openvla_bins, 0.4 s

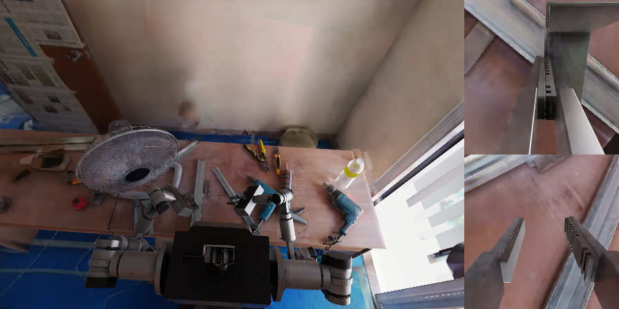R -6 242 1281, -66 17 74, 50 -64 59, 32. L -211 264 1270, 36 35 87, 60 62 -50, 1. Camera 1275, 2 -57 -82

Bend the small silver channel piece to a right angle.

145 118 142 98 197 148 153 78 134 126 113 67 68 0
